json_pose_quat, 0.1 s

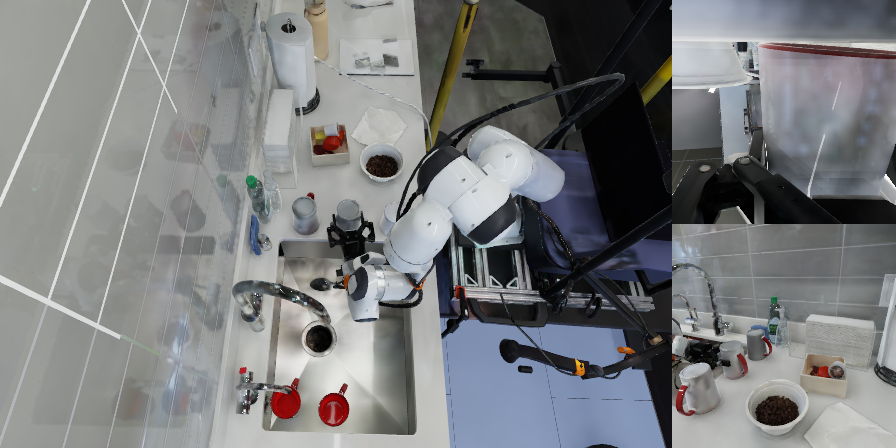R 423 30 69, 20 -98 -4, 98 20 1, 80. Camera 419 673 1262, 3 -45 -89, -100 -7 0
{"arm": {"position": [0.423, 0.030, 0.069], "rotation": [0.541, 0.457, 0.556, -0.435], "gripper": 0.080}}

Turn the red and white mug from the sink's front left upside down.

{"arm": {"position": [0.413, 0.027, 0.068], "rotation": [0.539, 0.457, 0.542, -0.455], "gripper": 0.040}}
